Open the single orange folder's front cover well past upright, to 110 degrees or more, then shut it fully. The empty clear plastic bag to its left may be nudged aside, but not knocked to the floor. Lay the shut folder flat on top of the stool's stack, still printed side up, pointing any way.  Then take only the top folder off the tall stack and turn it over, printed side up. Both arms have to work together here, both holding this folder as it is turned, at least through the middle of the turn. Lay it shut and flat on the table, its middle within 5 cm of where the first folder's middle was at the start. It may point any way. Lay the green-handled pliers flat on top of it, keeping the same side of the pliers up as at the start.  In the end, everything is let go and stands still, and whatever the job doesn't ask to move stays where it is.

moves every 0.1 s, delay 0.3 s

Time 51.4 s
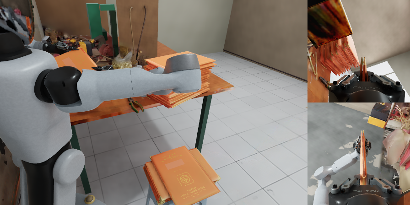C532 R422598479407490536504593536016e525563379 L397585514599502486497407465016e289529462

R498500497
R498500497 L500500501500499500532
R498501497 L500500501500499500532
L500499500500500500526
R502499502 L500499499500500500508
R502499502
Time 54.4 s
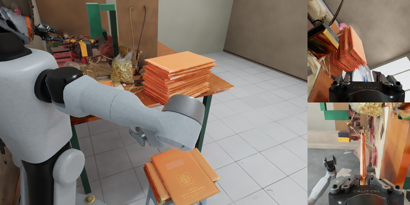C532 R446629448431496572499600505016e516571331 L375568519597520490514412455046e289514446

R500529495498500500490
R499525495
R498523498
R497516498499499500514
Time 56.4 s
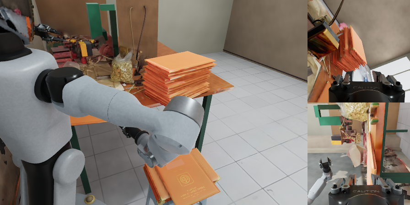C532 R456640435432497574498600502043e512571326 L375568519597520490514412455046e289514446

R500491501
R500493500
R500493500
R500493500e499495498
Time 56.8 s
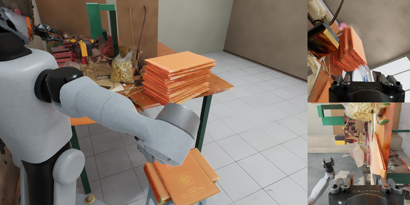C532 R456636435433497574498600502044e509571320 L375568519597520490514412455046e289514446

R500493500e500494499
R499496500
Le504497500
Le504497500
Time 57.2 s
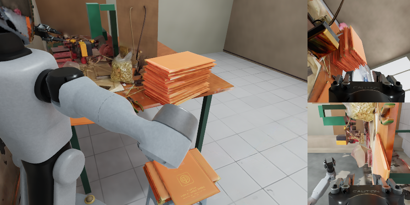C532 R457633435433497574498600502044e507570318 L375568519597520490514412455046e290514446

hold
hold
hold
R494495513501494498508
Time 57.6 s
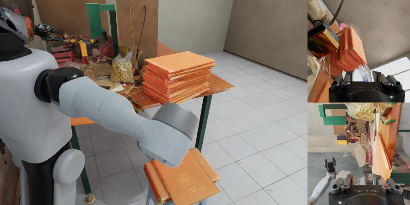C532 R456633435432497574498600502044e508570319 L375568519597520490514412454046e290513447

R486491525501487496508
R489490522502489497505
R492492522502489495509
R490492527502485492508
R494490522503489494505
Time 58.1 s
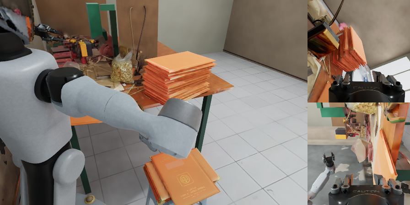C532 R453630441425499566500600502051e512571325 L375568519597520490514412455046e290513447

R498493519503491492507
R498495520503488488506
R501489523505488484508
R506492520505490483505
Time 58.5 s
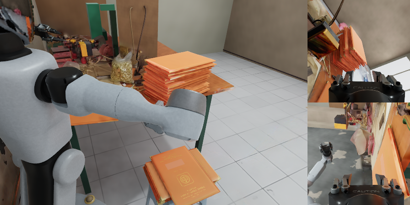C532 R450628449415506552510599505060e519571339 L375568519597520490514412455046e290513447

R510493515506492483505
R514495511506492481500
R518494508507494480500
R519496505507496481500
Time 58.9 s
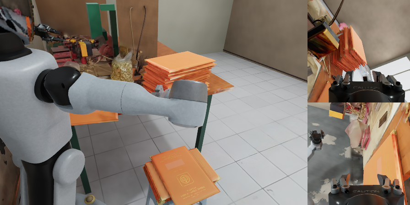C532 R450626456411520540528595513068e522568346 L375568519597520490514412455046e290513447

R519497502507497482500
R519498500507498481500
R520498499508498481500
R520496499508498482500
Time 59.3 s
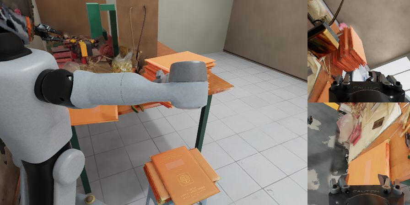C532 R458625458417544536554581525070e521557349 L375568519597520490514412455046e290513447

R520497499508498482500e489467492
R520497498507498481500e485452497
R521499496506498480500
R520500497507498482500
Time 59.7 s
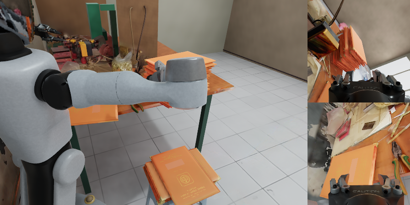C532 R466625458429559539570563533070e518552344 L375568519597520490514412455046e290513447

R520499497507498482500e478457498
R519499497506498482500e476454500
R512500497503499489500
R509501497503499491500
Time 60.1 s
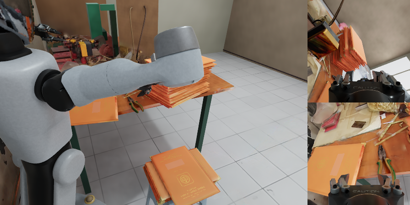C532 R474625457446572544583538540070e513537342 L375568519597520490514412455046e290513447

R512500498504499489500e486482497
R510498498504499490500e486481498
R508500497502499493500
R507500498502499494500
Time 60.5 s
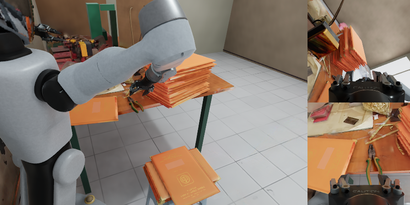C532 R481625457461578548588518544070e506525341 L375568519597520490514412455046e290513447

R508500499502500494500
R507500499502500494500
R506499499502499494500
R506499499502499494500
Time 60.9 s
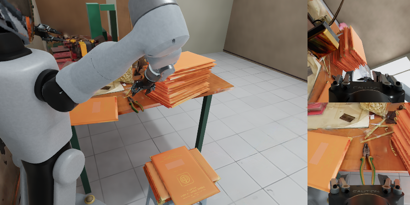C532 R484625456468580550589508545070e502521340 L375568519597520490514412455046e290513447

R504499499502500497500
hold
hold
hold
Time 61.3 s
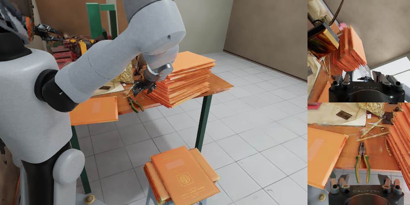C532 R486625456473581552589500546070e500519339 L375568519597520490514412455046e290513447

hold
R496511509500499499500
R490521519
R490516513
R491515513499498501500
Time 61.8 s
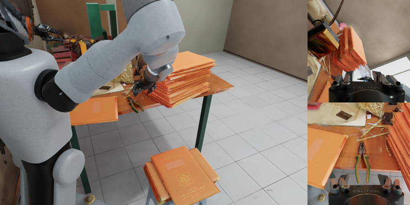C532 R486625456473581553589500546070e501520339 L375568519597520490514412455046e290513447

R490521519
R490521516
R489521516500498501500
R489524520
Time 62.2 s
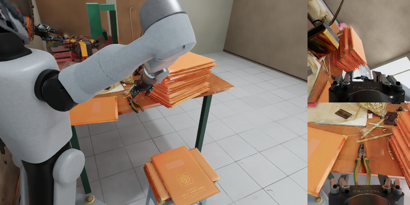C532 R482632463473581552588499547070e508526346 L375568519597520490514412455046e290513447

R491521515
R490522514
R490525517
R490524513
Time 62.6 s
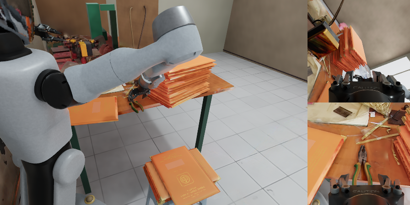C532 R478641471472581552587500549070e514532357 L375568519597520490514412455046e290513447

R493518509
R497509505499499500460
R500503501499499500460
R501500501500500500460
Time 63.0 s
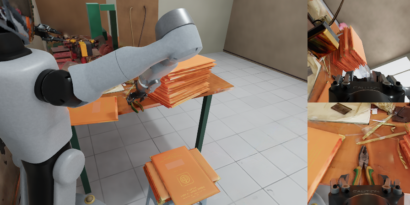C532 R474650477471581552587500549070e517534369 L375568519597520490514412455046e290513447

R500500500500500500460
R500500500500500500460
R500500500500500500460
R500494500
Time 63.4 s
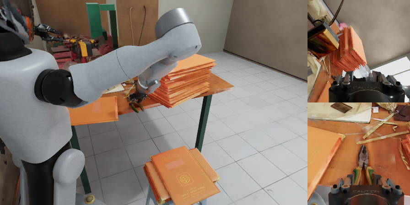C532 R474651477471581551587500549045e517534371 L375568519597520490514412455046e290513447

R500488500
R493472500
R487461498
R489472500e498497483
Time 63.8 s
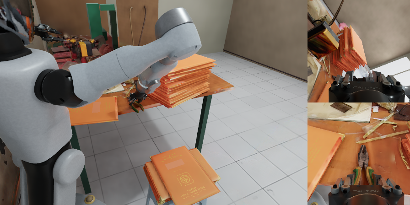C532 R474649477471581550587500549045e516533370 L375568519597520490514412455046e290513447

R496490501e501503492
hold
R499498501
R499498501
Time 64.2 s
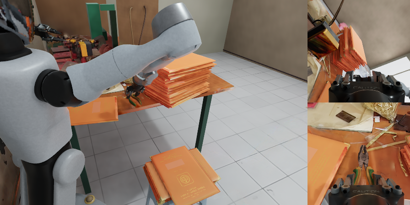C532 R471640476471581551587500549045e515531365 L375568519597520490514412455046e290513447

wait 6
R487494496500495500490
R473489491500490500490
R472488491500490500490
R472491491500490500490
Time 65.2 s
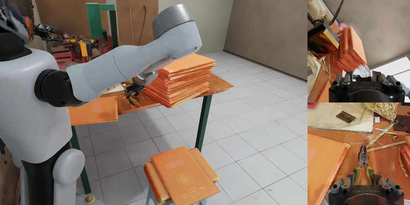C532 R469639476470581550586500551045e515530365 L375568519597520490514412455046e290513447

R469492490500488500490
R468493490500488500490
R468497490500488500490
R465499488500487500490
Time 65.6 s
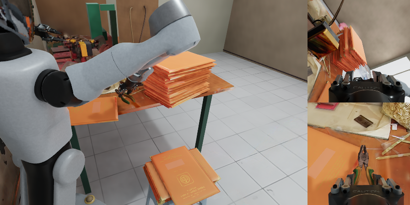C532 R459635473463581546578500562045e514528366 L375568519597520490514412455046e290513447

R468500488499488500490
R468500489499488500490
R467501489500487500490
R469502489500488500490
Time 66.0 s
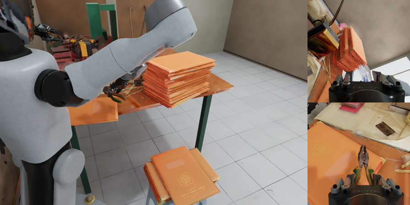C532 R446633469456581539566500575045e512525371 L375568519597520490514412455046e290513447

R469502488499488500490
R466502488499487500490
R469502489500488500490e496499521
R470507488500489500490e496502524
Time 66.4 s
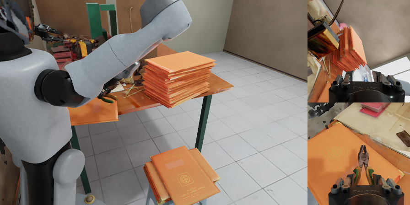C532 R433633465450581531552500585045e510522378 L375568519597520490514412455046e290513447

R467511487499488500490
R468512488499488500490
R475520491499492500490
R481528494500495500490
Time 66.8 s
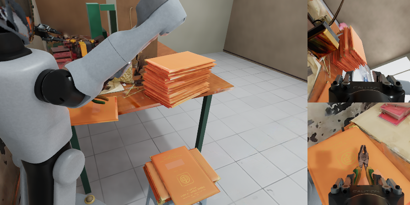C532 R420634461446581522537499593045e507521388 L375568519597520490514412455046e290513447

R489521494499497501490e500512520
R496515496e503511511
R499515499
R500511499500500500518
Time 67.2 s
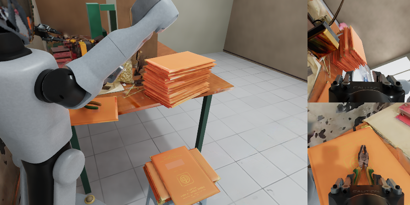C532 R411642459444581517527499596045e504522400 L375568519597520490514412455046e290513447

R500506498499500500518
R500502499499500500515
R501502499499500500505
R501502499
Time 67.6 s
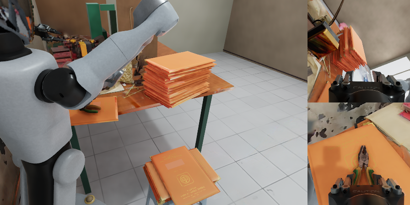C532 R410646458443581516527499596051e505525403 L375568519597520490514412455046e290513447

R500502499
R500502498
R509488496
R518474494
R523461495
R523456493
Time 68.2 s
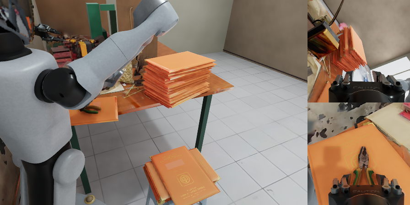C532 R410645458443581515527501596061e505525402 L375568519597520490514412455046e290513447

R520453493e510498445
R517452493e509503448
R513454493
R512457494
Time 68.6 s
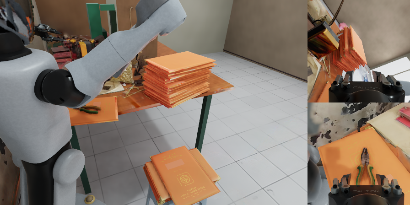C532 R419630454443581514526502596061e508521384 L375568519597520490514412455046e290513447

R507475498
R503492502
hold
hold
